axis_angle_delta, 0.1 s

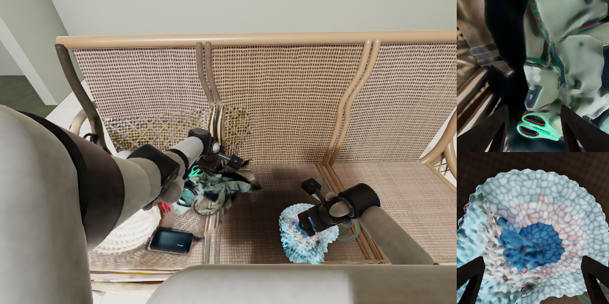R 409 -202 60, 28 13 -95, 42 -91 -1, 89. L 615 125 68, 15 0 -99, -93 34 -14, 48. Base. Camera 64 57 722, 70 1 -71, 1 -100 -1

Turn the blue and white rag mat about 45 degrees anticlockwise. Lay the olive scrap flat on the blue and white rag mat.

right position: 0.0 0.0 0.0; gripper: 8.9
left position: -0.1 0.1 -0.1; rotation: 0.41 0.91 -0.04 0.3; gripper: 4.9
base: 0.0 0.0 0.0
